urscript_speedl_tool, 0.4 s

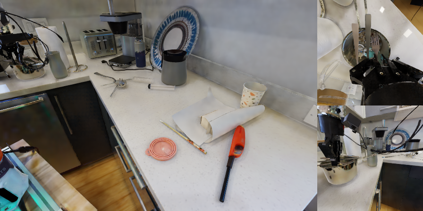R -884 299 947, -16 98 8, -49 -1 -87, 23. Camera 410, -1 56 83, 100 2 0

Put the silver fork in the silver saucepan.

speedl(in_tool([0.000, 0.000, -0.001, 0.00, 0.00, 0.00]), a=5)
rq_move(187)
